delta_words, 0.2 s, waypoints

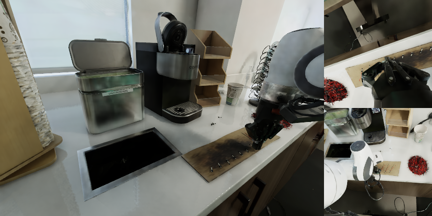R 336 305 386, -1 100 0, -98 -1 -22, 6. Camera 331, 2 42 91, 100 -4 0

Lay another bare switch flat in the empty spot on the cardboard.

R left 2 down 5 away 6 cw 1 tipright 1 close 6
